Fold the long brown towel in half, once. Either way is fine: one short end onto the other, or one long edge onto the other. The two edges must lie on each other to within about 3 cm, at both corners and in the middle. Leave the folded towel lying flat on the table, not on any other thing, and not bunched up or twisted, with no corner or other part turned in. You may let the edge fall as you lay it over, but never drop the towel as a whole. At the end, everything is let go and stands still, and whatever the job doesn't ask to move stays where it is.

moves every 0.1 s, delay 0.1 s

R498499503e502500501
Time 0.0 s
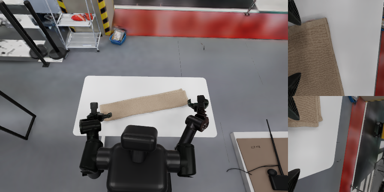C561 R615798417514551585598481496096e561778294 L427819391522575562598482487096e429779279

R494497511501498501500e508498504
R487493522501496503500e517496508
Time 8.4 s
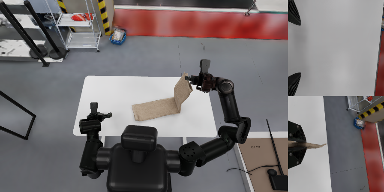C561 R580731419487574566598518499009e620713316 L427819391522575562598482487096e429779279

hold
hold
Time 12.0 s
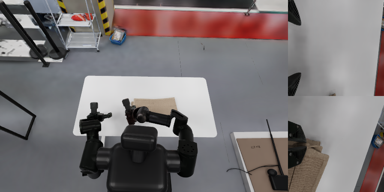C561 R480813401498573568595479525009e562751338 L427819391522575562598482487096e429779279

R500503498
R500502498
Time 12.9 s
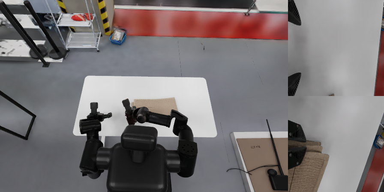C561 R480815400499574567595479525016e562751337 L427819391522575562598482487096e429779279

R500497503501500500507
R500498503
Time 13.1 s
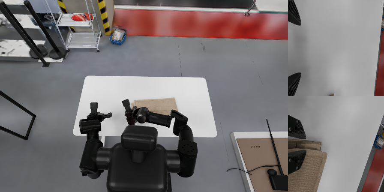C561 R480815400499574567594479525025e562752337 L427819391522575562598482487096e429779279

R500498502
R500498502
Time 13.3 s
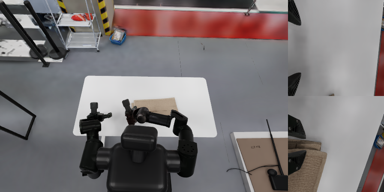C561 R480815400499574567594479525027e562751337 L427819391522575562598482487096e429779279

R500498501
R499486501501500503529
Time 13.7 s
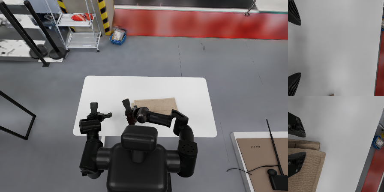C561 R480811400496573568595481525041e564751337 L427819391522575562598482487096e429779279

R506451502503500512540
R519450506503500511537
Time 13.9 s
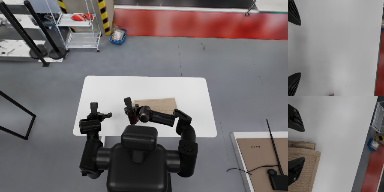C561 R480803400491572569596488525064e569749337 L427819391522575562598482487096e429779279

R529453508502501510524
R539459509501502510512
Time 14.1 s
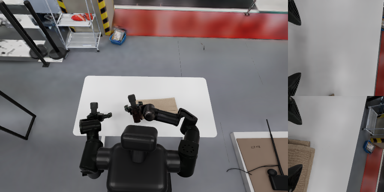C561 R485793401485570570597495525087e577747337 L427819391522575562598482487096e429779279

R543464508501501510500
R549470506501503505500
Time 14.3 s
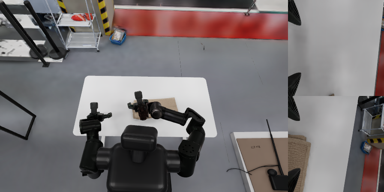C561 R492785403480569570597503525095e586744335 L427819391522575562598482487096e429779279

R552473504501505501500
R551478501501505500500
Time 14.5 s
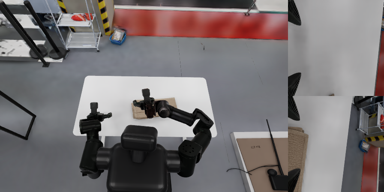C561 R503780404480568570597505522095e595740331 L427819391522575562598482487096e429779279

R553481500501506500500
R554486497500506500500
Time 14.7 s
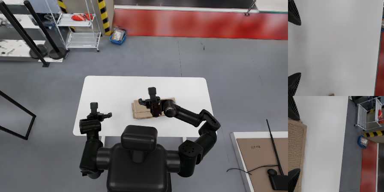C561 R514775405483568572598505518095e603736327 L427819391522575562598482487096e429779279

R554489496500505500500
R549492496500505500500
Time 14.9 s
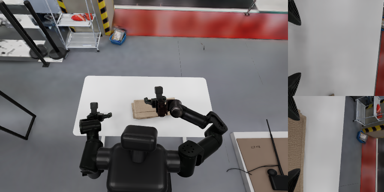C561 R524772405486568572599505514095e609732322 L427819391522575562598482487096e429779279

R542494495500504500500
R522497496
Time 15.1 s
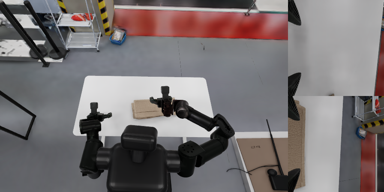C561 R534771405488568573599505511095e615728317 L427819391522575562598482487096e429779279

R508499498e502502495
R499501498e498505500
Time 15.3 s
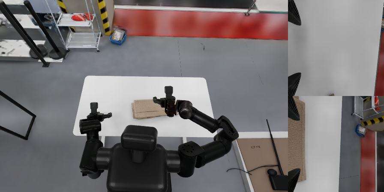C561 R538770404489568573599505510095e617727314 L427819391522575562598482487096e429779279

R498501499
hold
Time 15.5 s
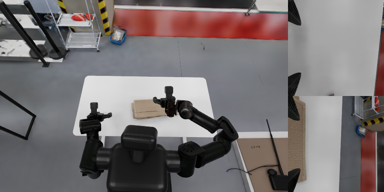C561 R538770404489568573599505510095e617728313 L427819391522575562598482487096e429779279

hold
hold
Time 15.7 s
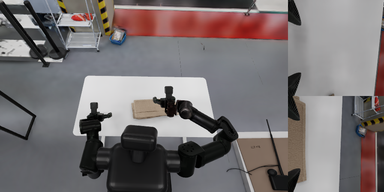C561 R538770404489568573599505510095e617728313 L427819391522575562598482487096e429779279

hold
hold
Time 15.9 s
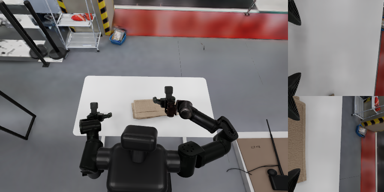C561 R538770404489568573599505510095e617728313 L427819391522575562598482487096e429779279

hold
hold
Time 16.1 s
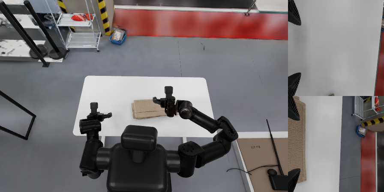C561 R538770404489568573599505510095e617728313 L427819391522575562598482487096e429779279

hold
hold
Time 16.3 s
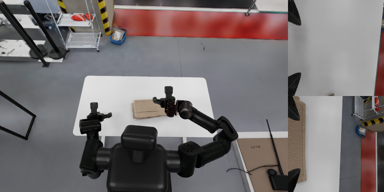C561 R538770404489568573599506510095e617728313 L427819391522575562598482487096e429779279

hold
hold
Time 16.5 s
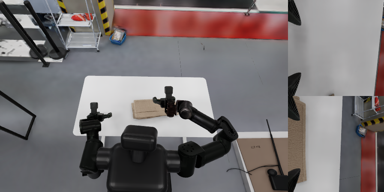C561 R538770404489568573599506510095e617728313 L427819391522575562598482487096e429779279

hold
hold
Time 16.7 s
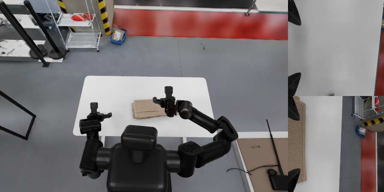C561 R538770404489568573599506510095e617728313 L427819391522575562598482487096e429779279

done
